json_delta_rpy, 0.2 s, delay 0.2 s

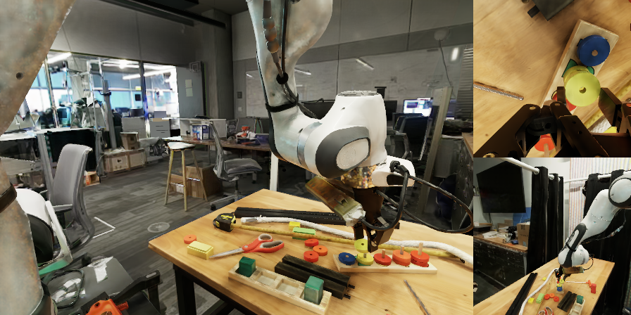R 627 -80 72, 27 1 -96, 42 90 13, 35. Camera 58 -301 387, 64 74 -20, 76 -65 -2

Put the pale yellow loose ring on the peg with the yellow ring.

{"arm": {"position": {"x": 0.1, "y": 0.5, "z": -0.2}, "grip": 0.00}}
